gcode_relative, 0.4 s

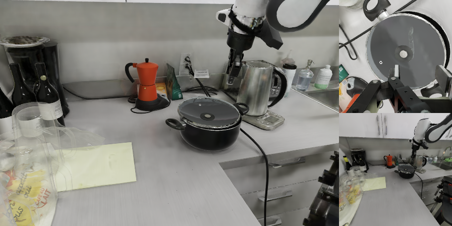R 558 -30 279, 20 -22 -95, -48 83 -30, 55. Camera 256 654 515, 56 -69 -46, -77 -64 2

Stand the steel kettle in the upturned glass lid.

G91 G1 X-3.1 Y-49.2 Z9.2 A6.1 B4.5 C-0.3 S55.7
